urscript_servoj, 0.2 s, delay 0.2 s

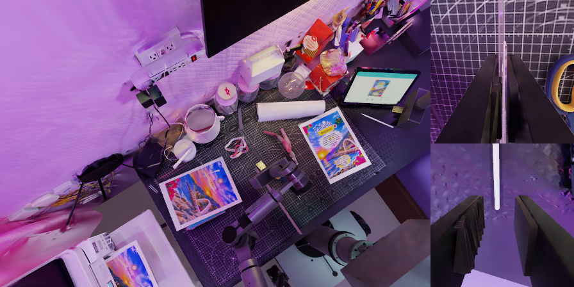R joints 113 -30 -98 -108 78 108 13, 248 -487 68, -14 -8 -99, 52 -86 0, 25. L joints 23 91 -39 -80 -47 109 -80, 382 144 56, 6 12 -99, -1 -99 -12, 3. Camera 423 332 1151, 16 -10 -98, -56 -83 -1
servoj([1.9791, -0.5237, -1.7063, -1.8773, 1.3692, 1.8784, 0.2349]) # right
rq_move(166) # right
servoj([0.3989, 1.5823, -0.6818, -1.3892, -0.8260, 1.9033, -1.3962]) # left
rq_move(243) # left

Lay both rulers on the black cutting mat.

rq_move(169) # right
servoj([0.4565, 1.6089, -0.6764, -1.3388, -0.7599, 1.8508, -1.3601]) # left
rq_move(255) # left
